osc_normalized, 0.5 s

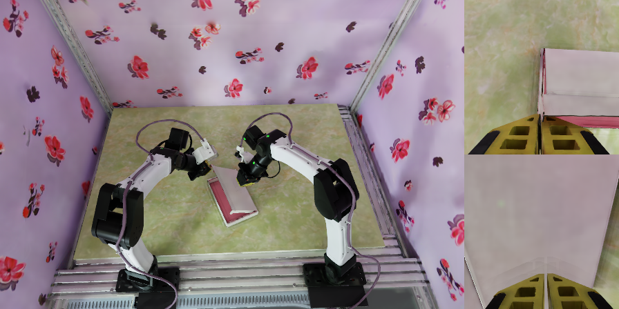R 299 -11 105, -20 47 -86, 33 -80 -50, 0. L 361 109 124, 25 -61 -75, -91 -41 2, 0. Camera -150 43 986, 55 -2 -84, -3 -100 1

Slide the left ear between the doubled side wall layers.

[0.000, 0.000, 0.000, 0.000, 0.000, 0.000, 1.00, 0.003, 0.001, -0.001, 0.000, 0.000, 0.000, 1.00]
